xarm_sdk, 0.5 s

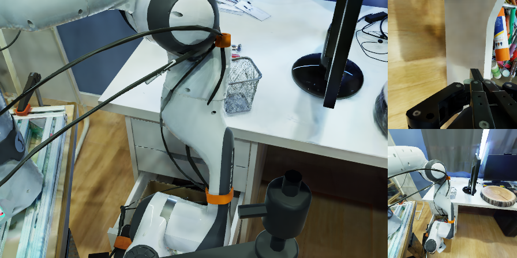R 289 30 -260, 15 50 -85, 34 78 52, 0. Camera 280 -536 708, 9 73 -68, 99 -12 0
arm.set_servo_cartesian([289.0, 30.2, -260.3, 148.8, -2.9, 158.1])
arm.set_gripper_position(0)

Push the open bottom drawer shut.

arm.set_servo_cartesian([310.5, 59.1, -298.0, 146.8, -1.3, 157.7])
